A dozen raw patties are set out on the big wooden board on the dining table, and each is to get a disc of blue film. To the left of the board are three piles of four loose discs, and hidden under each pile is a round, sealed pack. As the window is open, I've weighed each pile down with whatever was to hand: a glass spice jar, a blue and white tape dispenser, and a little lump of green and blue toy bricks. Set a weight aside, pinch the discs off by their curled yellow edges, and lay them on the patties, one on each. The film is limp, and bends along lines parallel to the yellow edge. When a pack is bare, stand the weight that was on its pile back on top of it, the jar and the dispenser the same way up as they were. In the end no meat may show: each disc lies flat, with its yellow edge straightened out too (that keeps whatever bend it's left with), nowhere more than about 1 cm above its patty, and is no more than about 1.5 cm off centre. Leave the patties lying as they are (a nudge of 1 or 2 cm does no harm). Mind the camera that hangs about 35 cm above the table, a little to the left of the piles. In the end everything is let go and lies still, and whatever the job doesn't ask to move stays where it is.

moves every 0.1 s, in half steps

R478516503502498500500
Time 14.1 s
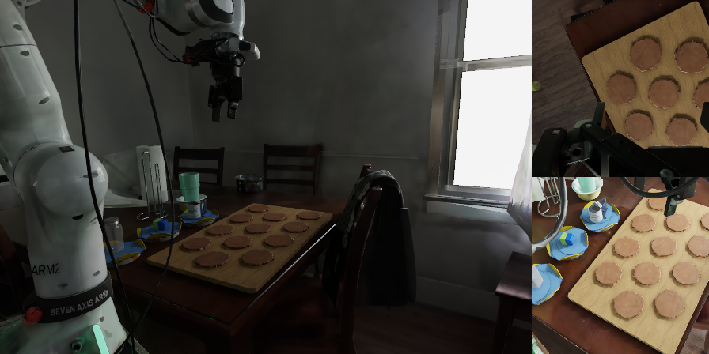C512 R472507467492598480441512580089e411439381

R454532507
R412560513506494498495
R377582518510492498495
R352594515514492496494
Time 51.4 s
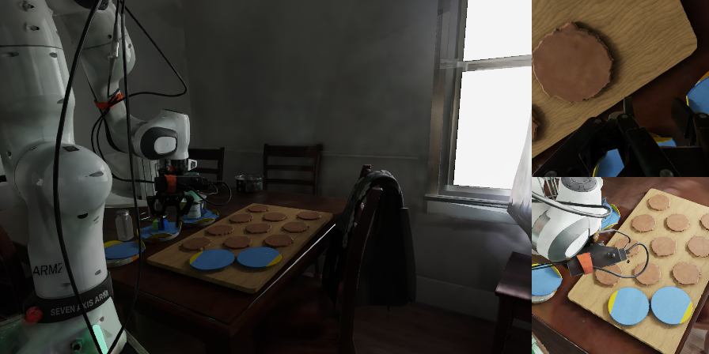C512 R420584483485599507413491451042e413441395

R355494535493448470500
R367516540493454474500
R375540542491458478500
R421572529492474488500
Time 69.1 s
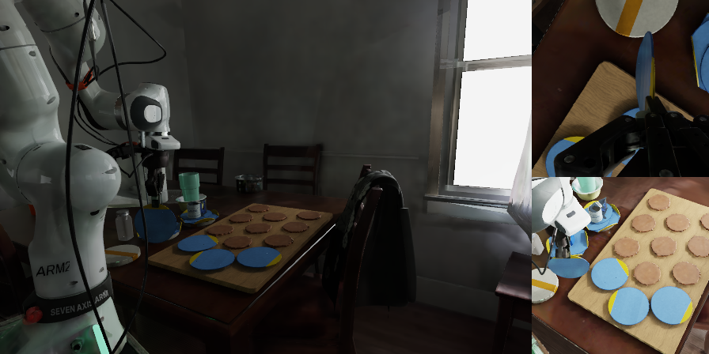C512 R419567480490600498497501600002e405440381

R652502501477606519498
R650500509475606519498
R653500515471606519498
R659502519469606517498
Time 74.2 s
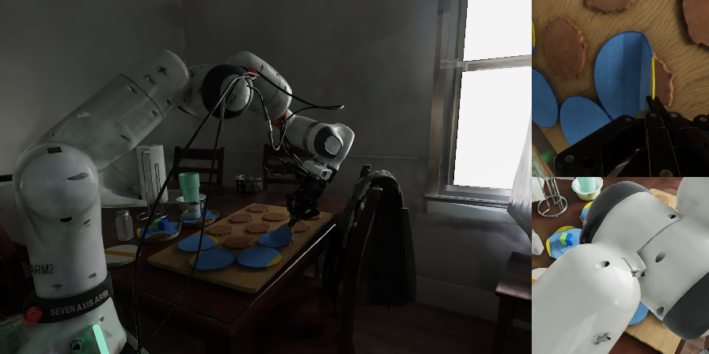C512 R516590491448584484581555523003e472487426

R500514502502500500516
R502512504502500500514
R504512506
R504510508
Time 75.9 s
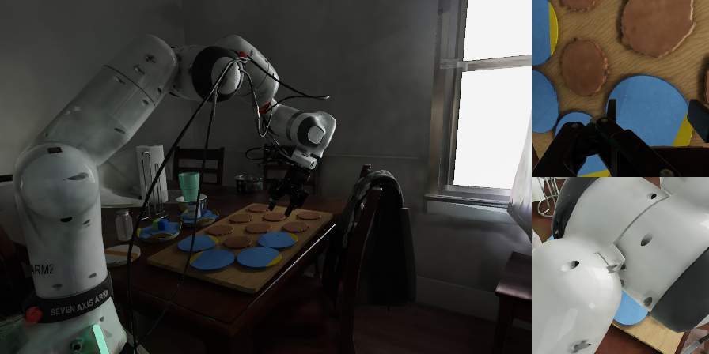C512 R503582503453588490572544554070e465476424

R309466484533424483500
R311470474531424481500
R315472472531424481500
R323472472531424481500
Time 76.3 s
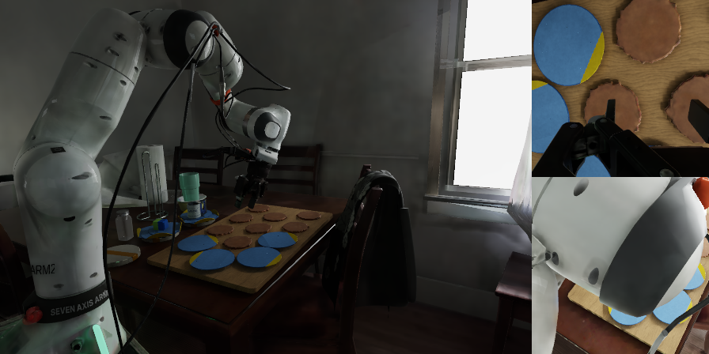C512 R475579507462592491547527584071e451460419

R329474473529424479500
R333474477527422479500
R335474481527422477500
R339474485525422477500
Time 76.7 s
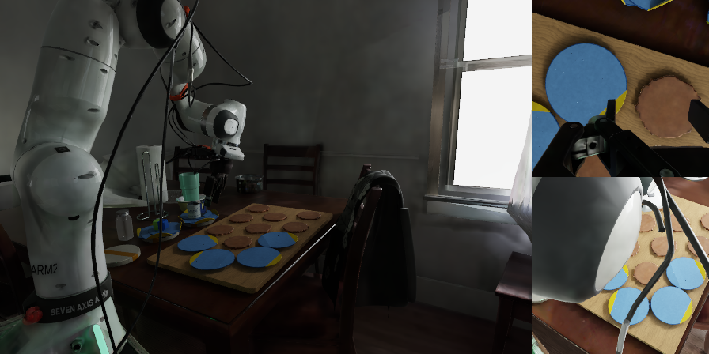C512 R447576510472596493512510599071e438451414

R342474487523422477500
R346474491521422475500
R348474495519420475500
R350474499517420475500
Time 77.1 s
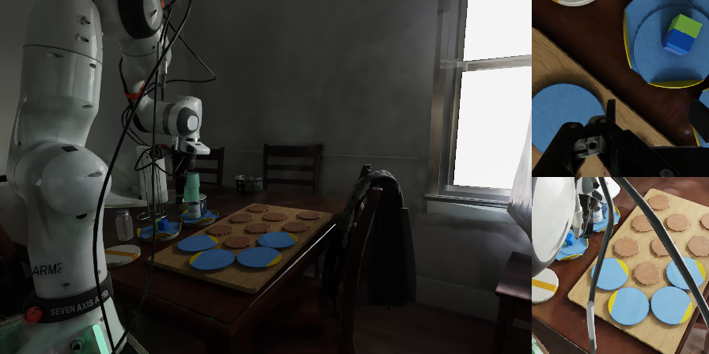C512 R420573512483598496473500596071e427447412

R350474503517420475500
R352478507515422475500
R352480509513424476500
R356492511507440480500
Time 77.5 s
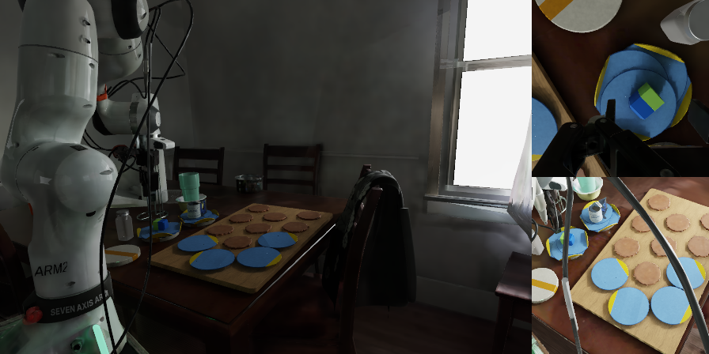C512 R394570513495600499437498578071e420447412

R359502519506456486500
R387512524502476492500
R411520523500490496500
R453518520
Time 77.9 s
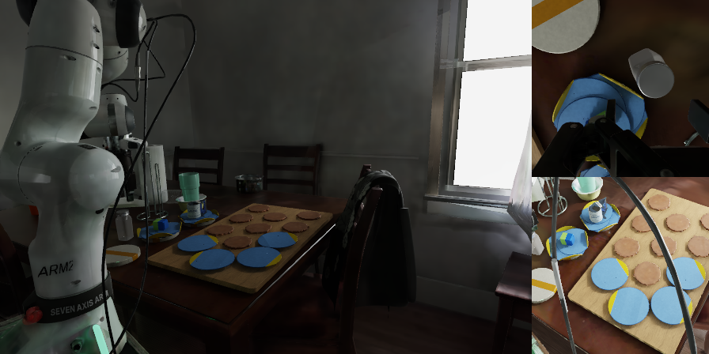C512 R375571515499600501426498567071e417449417

R482512515
R500504512
R508500508498504496500
R510496506498504496500
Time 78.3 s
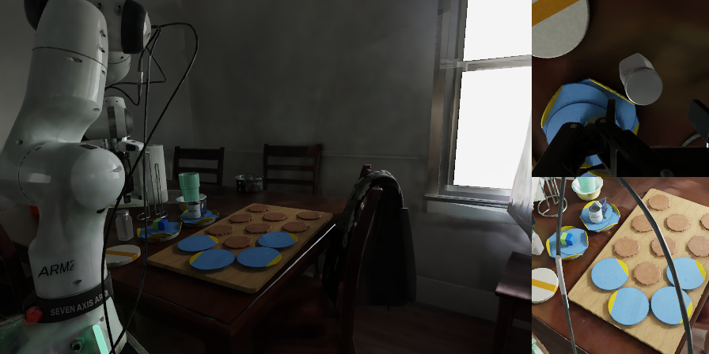C512 R373573516498600501426498567071e418450420

R510496504498504494500
R510498502498504494500
R506498500
hold
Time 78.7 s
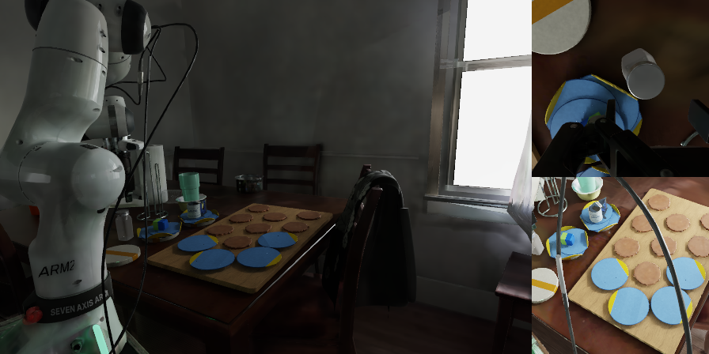C512 R374572517500600500427500568071e418450420

hold
hold
hold
hold
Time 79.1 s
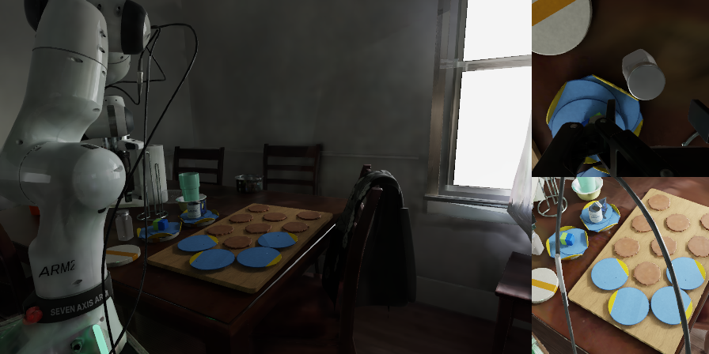C512 R374572517500600500427500568071e417451420

hold
R492514490
R483524483
R485552482
R490574486
R494576494
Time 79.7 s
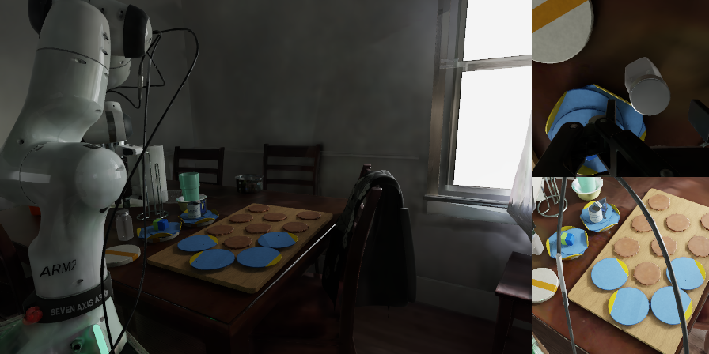C512 R373578514502600498427503568071e418452423

R494568498
R494544500504500506500
R494522502504500506500
R494506502506500504500
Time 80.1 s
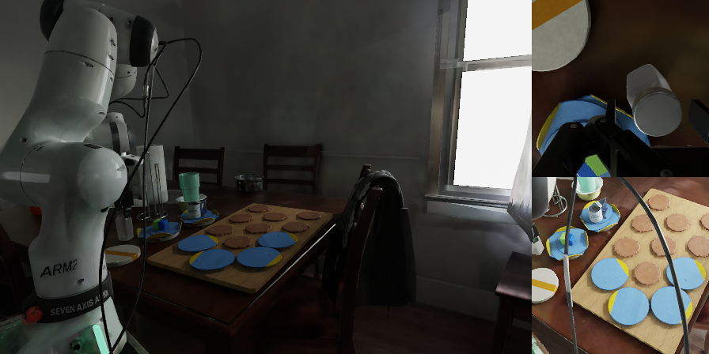C512 R373585514501600497427503568071e419455427

R496500502506500502500
R496498502506500502500
R496498502506500502500
hold
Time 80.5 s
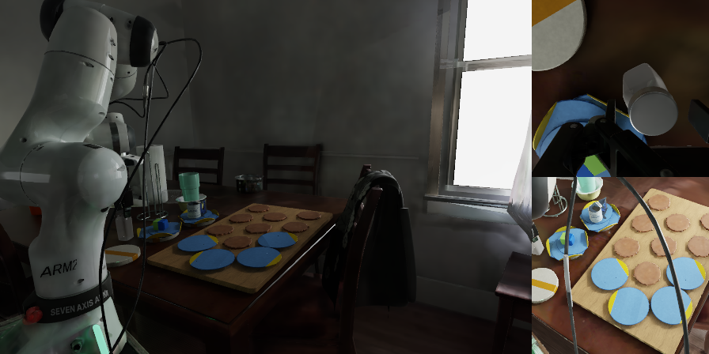C512 R372585515500600499427501568071e419455427

hold
R502498494
R504496496
R504496496
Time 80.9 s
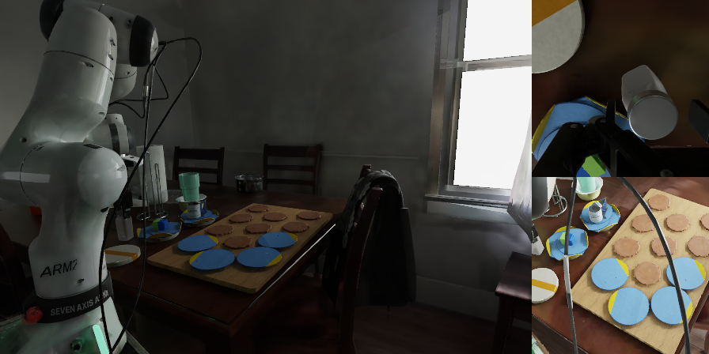C512 R372586515500600500427500568071e419455427

R504494498
R502496500
hold
hold
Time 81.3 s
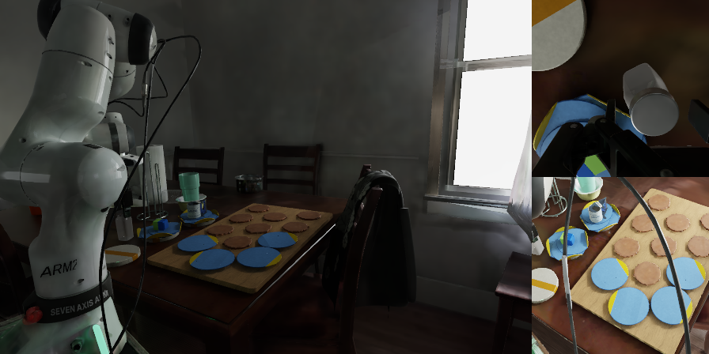C512 R372585514501600501427500568071e418454426

hold
hold
R500502500498500502460
R500502500498500502460
R500502500498500502460
